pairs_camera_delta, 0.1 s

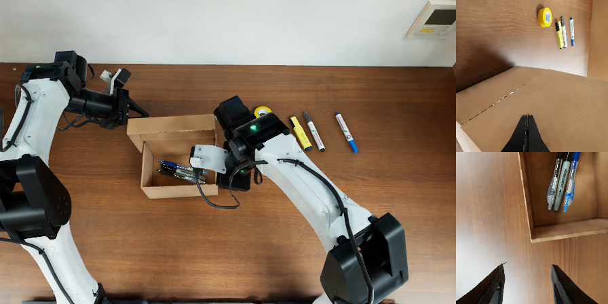R -9 62 727, -32 39 87, 9 -90 43, 39. L -205 -89 758, 78 15 61, 63 -27 -73, 0. Camera 835, 1 -43 -90

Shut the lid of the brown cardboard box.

R: position x=+27 y=-4 z=+2 rotation rx=+1.1 ry=-1.4 rz=+4.6 grip=+1
